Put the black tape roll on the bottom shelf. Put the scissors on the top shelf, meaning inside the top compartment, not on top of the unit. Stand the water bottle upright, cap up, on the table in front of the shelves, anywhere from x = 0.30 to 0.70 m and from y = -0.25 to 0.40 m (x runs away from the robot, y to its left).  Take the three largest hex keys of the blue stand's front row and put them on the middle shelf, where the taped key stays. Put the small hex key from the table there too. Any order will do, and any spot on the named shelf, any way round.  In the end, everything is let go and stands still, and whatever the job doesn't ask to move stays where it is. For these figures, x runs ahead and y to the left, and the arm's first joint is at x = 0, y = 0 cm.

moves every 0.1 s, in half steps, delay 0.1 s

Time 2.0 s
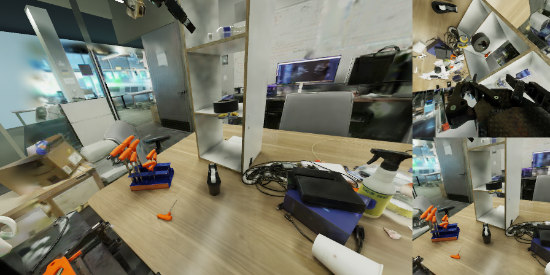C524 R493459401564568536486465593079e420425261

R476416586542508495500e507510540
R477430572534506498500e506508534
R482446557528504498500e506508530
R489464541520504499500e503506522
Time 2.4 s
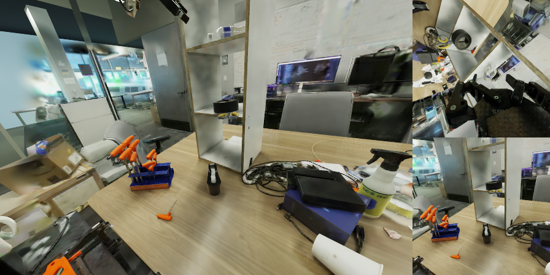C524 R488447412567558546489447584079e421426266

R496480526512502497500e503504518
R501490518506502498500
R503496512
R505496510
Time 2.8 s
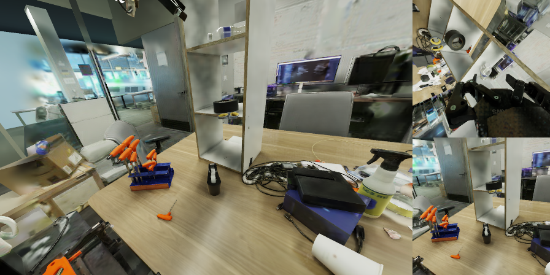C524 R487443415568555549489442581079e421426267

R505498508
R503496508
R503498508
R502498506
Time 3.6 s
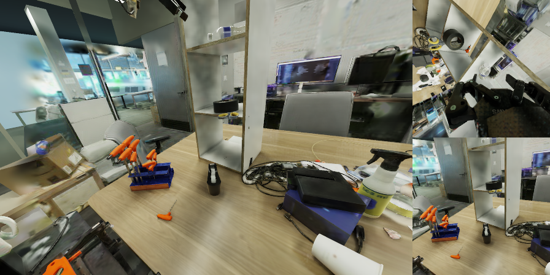C524 R488443416569554549489441580079e421427268

hold
R515516511500500502464
R534530524500502504464
R549542537498502506467
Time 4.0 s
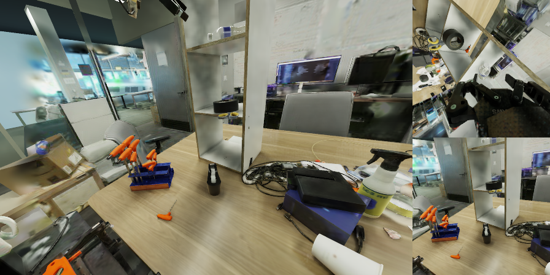C524 R488444417569554549489441580072e422427269

R559548544498504506477
R562550550501502508485
R560546550501502508494
R545532537501502508500
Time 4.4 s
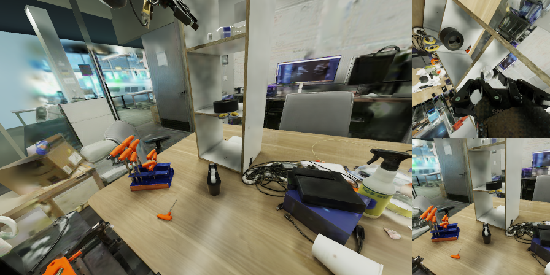C524 R496451422569555547491442581044e425430276

R538528533501502508500
R532522528501500508500
R530522526501500508500
R527518520501500508500
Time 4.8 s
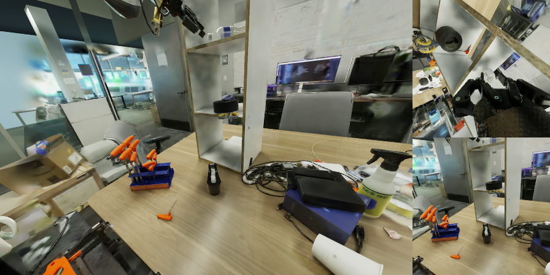C524 R502455427569556546494441581044e428433282

R525516518500498506500
R521514515500498506500
R519514513
R519514511
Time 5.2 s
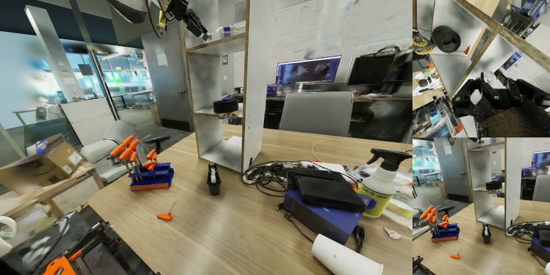C524 R505458429569556546495441580044e429435285

R517514511
R517514509
R515512507498498504500
R512508505498498504500
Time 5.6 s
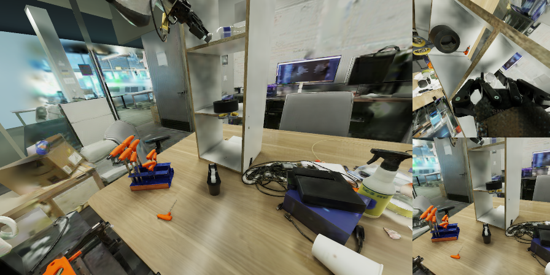C524 R507459431569556546495441580044e430436287

R508504503498496504500
R506502500498496504500
R506502498498496504500
R506504498498496504500
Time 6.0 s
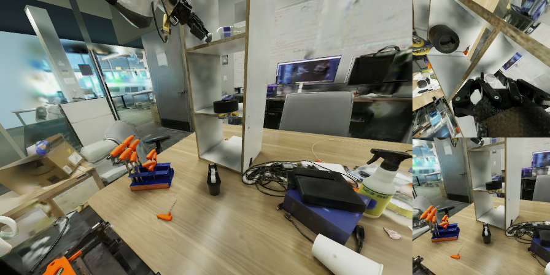C524 R508460432569556546495440580044e431437288

R504504498496498504500
R504504498
hold
hold
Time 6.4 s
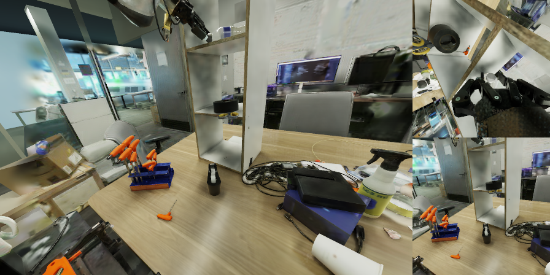C524 R509460431568557546495441581044e431437288

R496502500
hold
hold
hold
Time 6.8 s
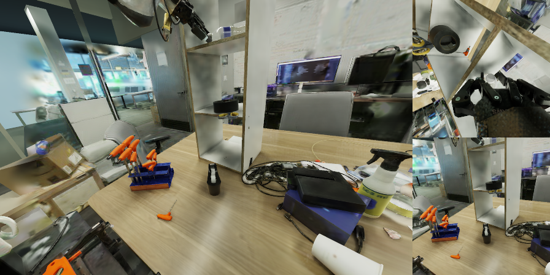C524 R508460432567558546495441581044e431437288

hold
hold
hold
hold
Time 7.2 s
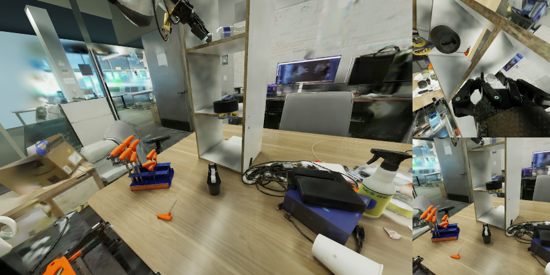C524 R508460431567558546495442581044e431437288

hold
R500500500500500500460
R500500500500500500460
R500500500500500500460
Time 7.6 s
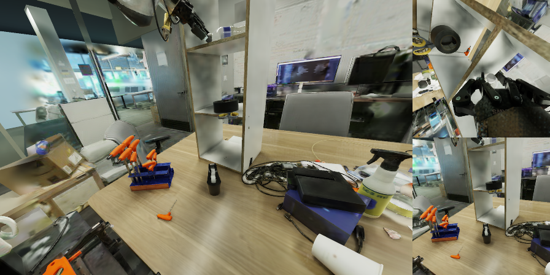C524 R508460431567558546495442581036e431437288

R500500500500500500468
R500500500500500500475
R500500500500500500475
R500500500500500500475
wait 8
R493480490
R487460483500498502490
R473452460496496504490
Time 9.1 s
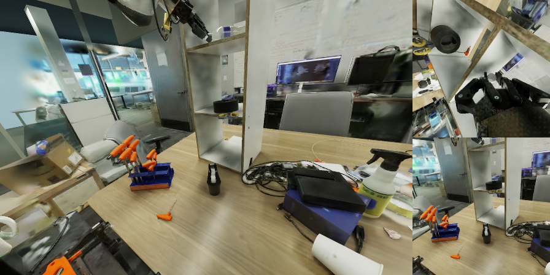C524 R508459431567558546495442581026e431436287

R460450437492494507490
R450454417489494509490
R441462406487492509490
R439470398487492509490
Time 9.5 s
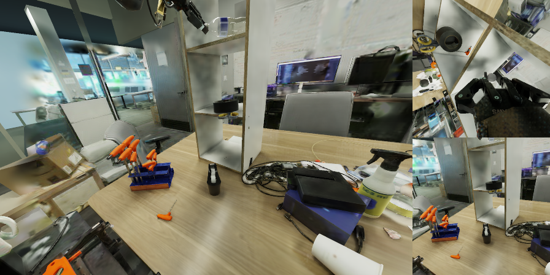C524 R504451426564562546495444583026e429434283

R439476394485492509490
R441480392485492509490
R441482392487492509490
R443482392487494511490
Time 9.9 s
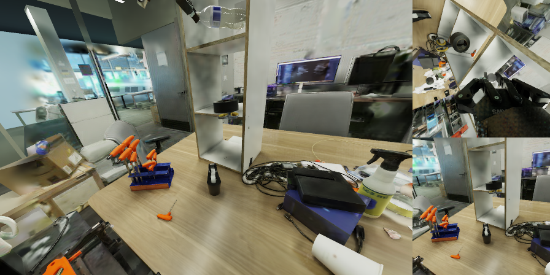C524 R495445415559568544494449586026e425429274

R445484392487494511490
R446490389485492511490
R448496389485492513490
R452508387481492515490
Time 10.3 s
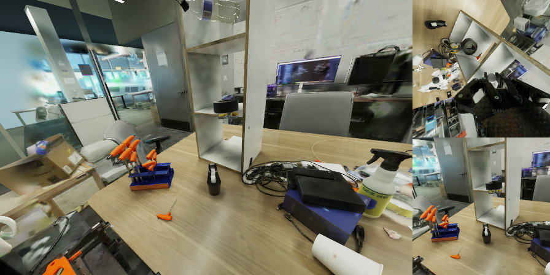C524 R487441403553574541493455589026e421426264

R456518387481492517490
R464532388479490519490
R472544390479490521490
R485560395478490524490
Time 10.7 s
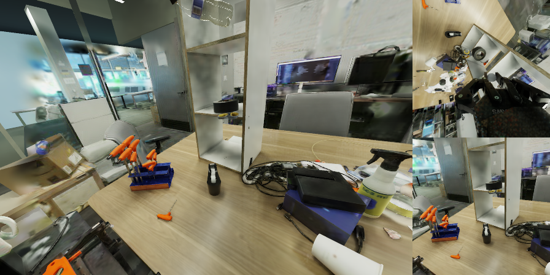C524 R480442389543583536492464593026e418424256

R491572402478492526490
R500582412480492525490
R505588420480492525490
R509592427480494525490
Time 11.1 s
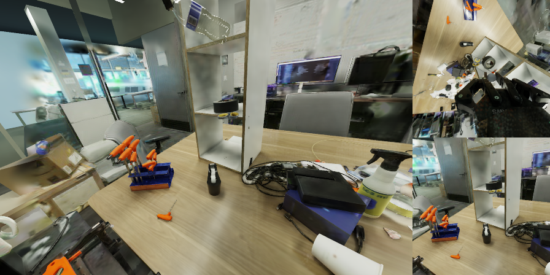C524 R478451378529592527491475596026e417423251

R511594431482494525490
R514594439482494525490
R518594445484496525490
R521596448484496523490
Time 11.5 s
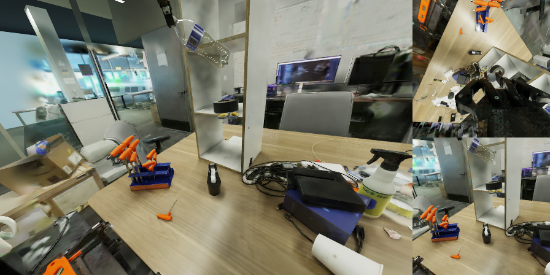C524 R479464370516597517488484598026e418423251

R523598454484496523490
R523598454484496523490
R525598456484496523490
R527598454484498523490
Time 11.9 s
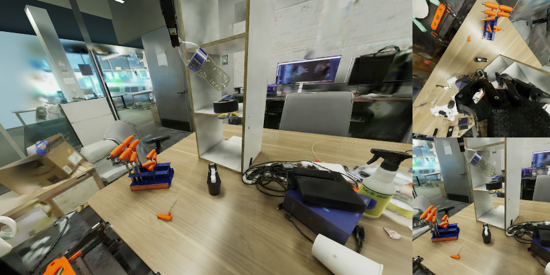C524 R481478364503600509485492599026e421424253

R527596454484498523490
R525596454484496523490
R525596454484496523490
R523596454486496523490
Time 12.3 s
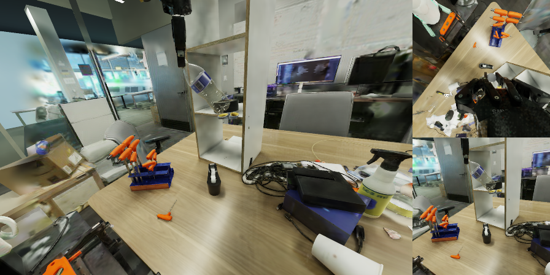C524 R484492359490600500482499598026e424425258

R523596454486496523490
R523594452486496523490
R521594452488496523490
R521594452488496523490
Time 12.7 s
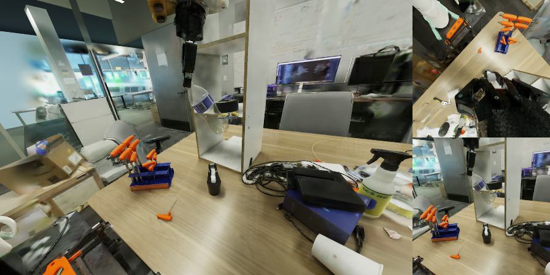C524 R486505354478597491477503597026e428427264

R519594453488496523490
R519594453488496523490
R519594453490496523490
R519592453490496523490
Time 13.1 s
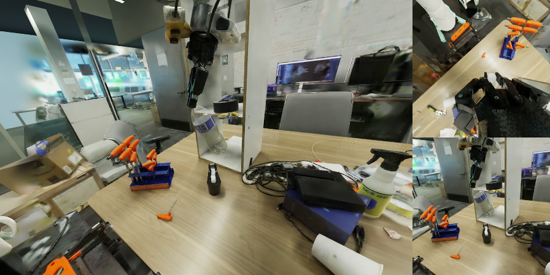C524 R488519349467593485471505596026e433429271

R519592451490494523490
R517590451492494523490
R517590453492494523490
R517588453492494523490
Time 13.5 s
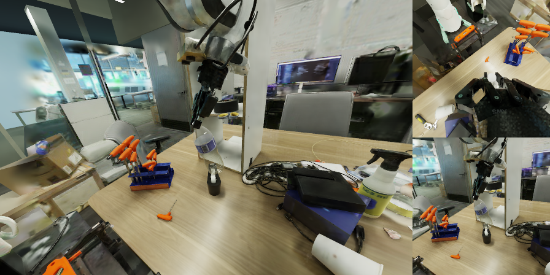C524 R489533343456587479465505593026e439434277

R519588455492494523490
R521586456492494523490
R523586458492494523490
R523586458492494523490
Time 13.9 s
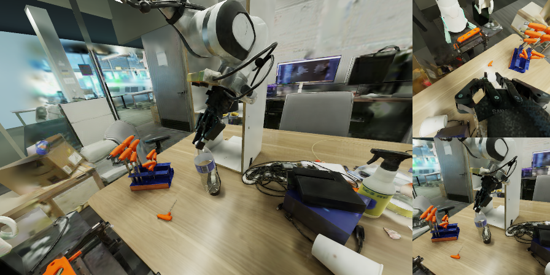C524 R490547337447580474459502591026e446439283

R523584460490494523490
R520560471491496515490
R519554479493498511490
R515546485494498506490
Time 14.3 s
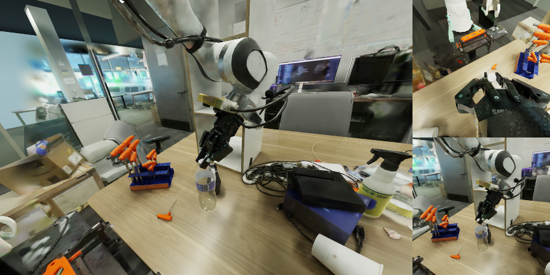C524 R491559332439573469454499589026e453447289

R513540487494500504490
R513534485494502504490
R513530487494502500490
R513526489494504500490
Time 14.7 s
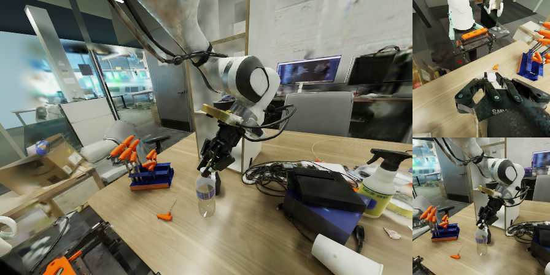C524 R492566331437570467452498588026e456452292

R511522491494504498490
R512520493496504496490
R511518491496504496490
R512520493496504496490
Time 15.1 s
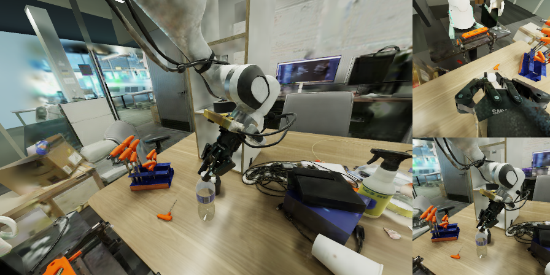C524 R492569331436569467452498588026e458454293

R514520493496504494490
R516518493498506494490
R516512493498506494490
R516508493498506494490
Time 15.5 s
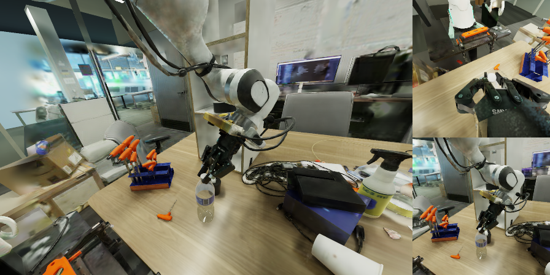C524 R491571331435568466452498588026e458455294

R516506493497504492490
R514506493497504492490
R514506493497504492490
R511504491496504494490
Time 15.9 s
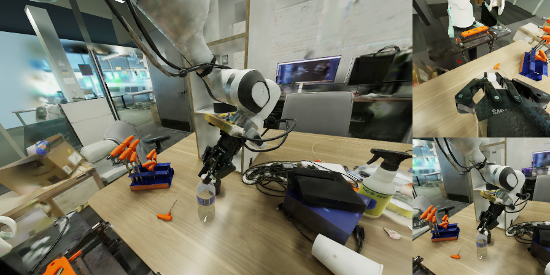C524 R492572331436569467452497588026e459455294

R507502491496504494490
R503502492496502496490
R500500494
R498500494
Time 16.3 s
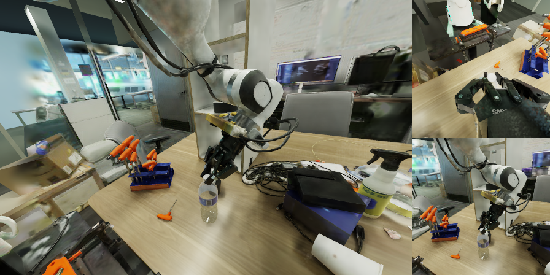C524 R493572330436570468454499589026e459455294

R498500494
R498500494
R496500496
R496498498
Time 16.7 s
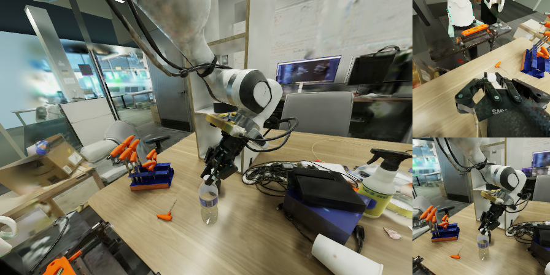C524 R494572330436570467454500589026e459455294

R498498498
hold
hold
hold
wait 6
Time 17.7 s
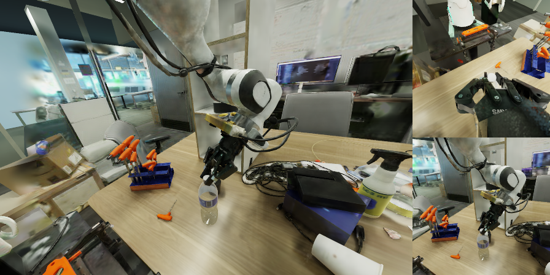C524 R493572330437570467454500589026e459455293

hold
hold
R500500500500500500535
R500500500500500500535
R500498500500500500534
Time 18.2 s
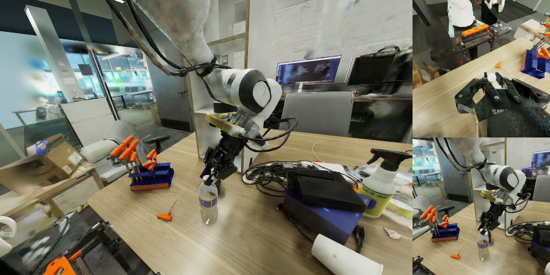C524 R493572330437570467454500589030e459455293

R500498500500500500526
R500464502500500498518
R500432502500500498510
R499408514503500482500
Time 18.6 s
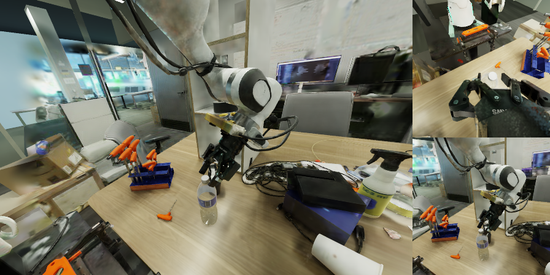C524 R494571330437570467453500588059e458454293

R497396522508500469500
R494404530511498457500
R492420535513498453500
R492436537515498451500
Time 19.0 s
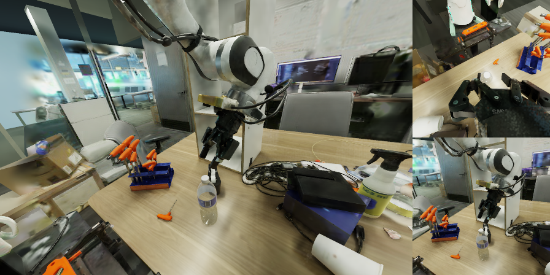C524 R495557335449581469453504588060e451444287

R494448536515498451500
R499456540517498451500
R503456544517498453500
R505456548519498453500
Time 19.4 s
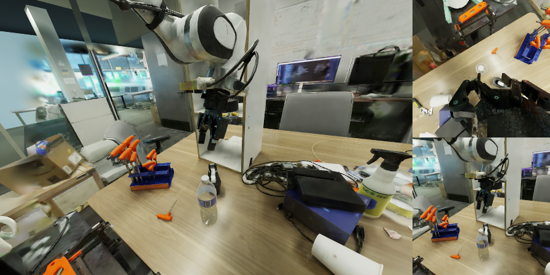C524 R496549343474593476452509587060e439434279

R510456551521500452500
R510456555521498452500
R510456555521498454500
R510456559521498454500
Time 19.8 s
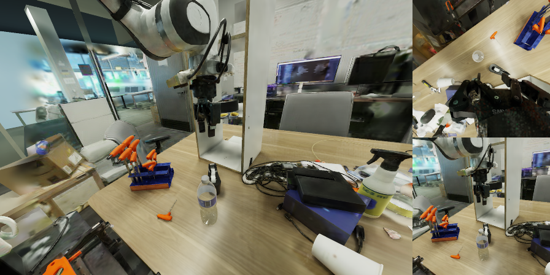C524 R498542352499599486453512587060e432429272

R512456561521498454500
R514456563521498454500
R516458565521498454500
R521460567521498454500
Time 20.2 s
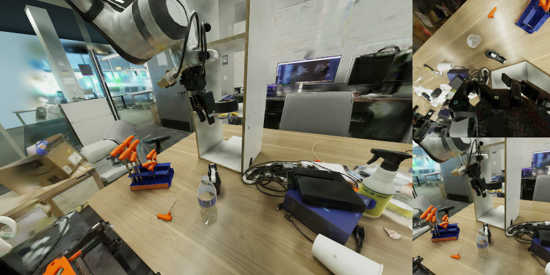C524 R499535363525597498454514588060e428427268

R525460570521498456500
R529462572523496458500
R533464576523496458500
R539468578523496460500
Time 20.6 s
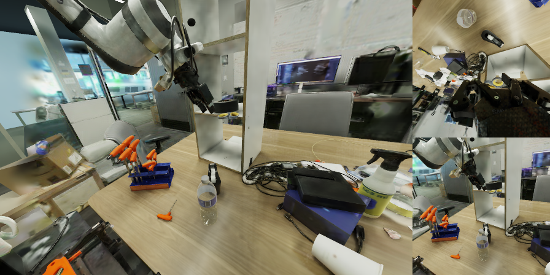C524 R502528374547587511454514588060e426427267

R546474581522496462500
R552482587522494466500
R563486594522494470500
R570488593520494475500
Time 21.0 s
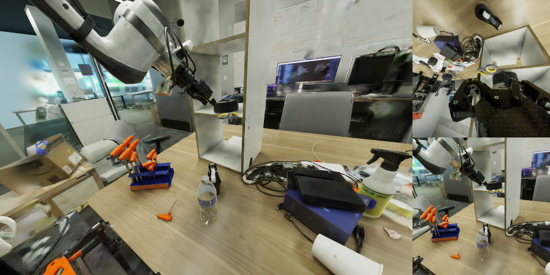C524 R504523384562574525452511587060e427427269

R572492589516496477500
R570494579513498481500
R556498562509500485500
R552498555507500487500
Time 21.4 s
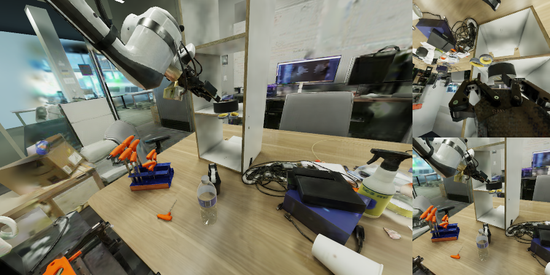C524 R509522394567566534449508585060e429430275

R549496549507500487500
R549494547507500487500
R549496543505500488500
R547498541505502490500
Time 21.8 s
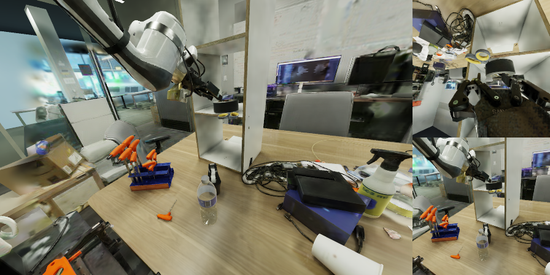C524 R511521398569562538447507585060e430431278

R545498539505502490500
R545498539505502490500
R545498537503500490500
R542498531503502492500
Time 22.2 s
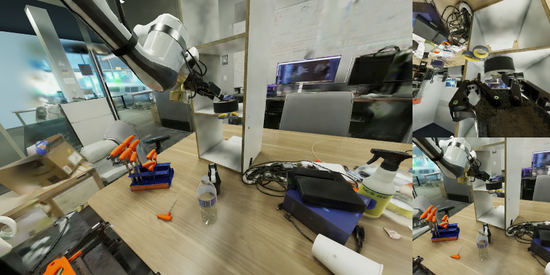C524 R513521401570559541446506584060e431433280

R538498527501502492500
R536498524502504494500
R533498520500504494500
R533498520500504494500
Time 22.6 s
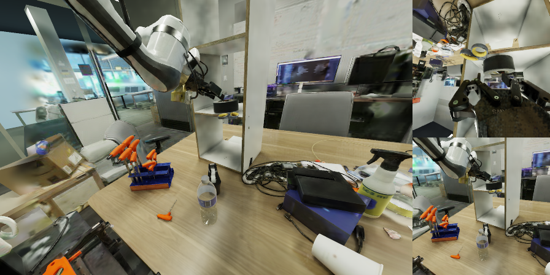C524 R514521403570558542446505584060e432433282

R533500518500504494500
R531500516500504494500
R523500512
R513498507
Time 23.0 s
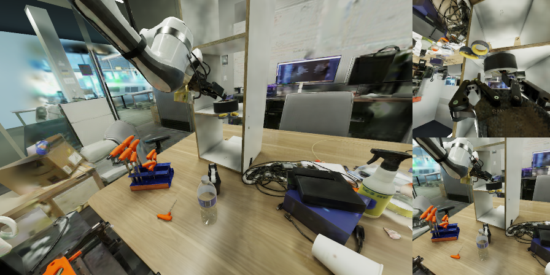C524 R517521404571557541447506584060e432435284

R504496504
R500496498
R498496494
R500498494
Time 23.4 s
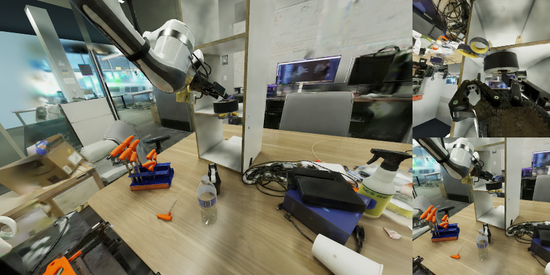C524 R518521406572556541447507585060e433436285

R500498494
R498498494
R498498494
R498498494
R498498494
R498498494
R519502507
R537508520
R552518531
R557528540
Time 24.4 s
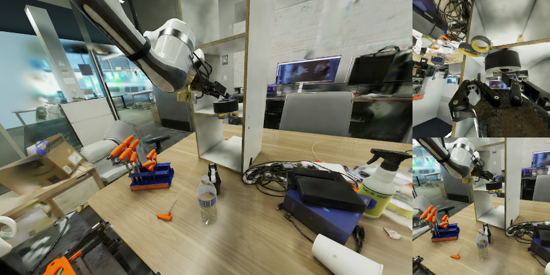C524 R520521405573555540448507585060e433436286

R553536545496496502500
R537534542496496502500
R531534538498494504500
R524532534498494504500
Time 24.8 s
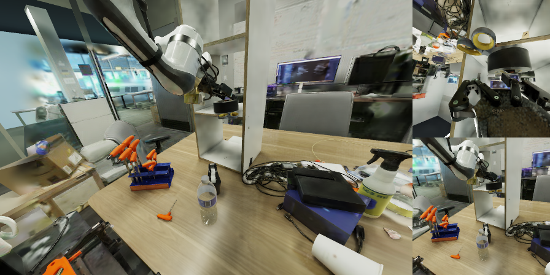C524 R526523408575554538450508586060e436439290

R522530531500494504500
R522530529500494504500
R520528527500494504500
R520528527500496504500
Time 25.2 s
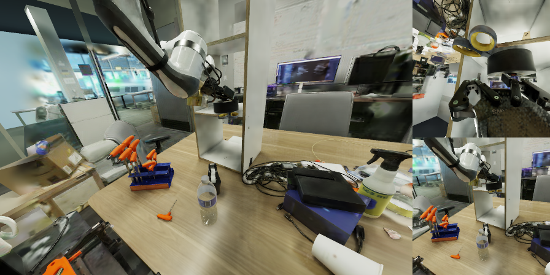C524 R529526410574555539449509586060e437442293

R520528525
R518526525500496504500
R514522523500496504500
R509518521500496504500
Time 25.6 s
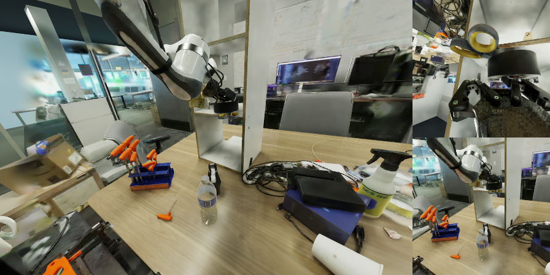C524 R531528410575555538449509586060e438443294

R507516520502496504500
R505514518502496506500
R505514516502496506500
R507512514
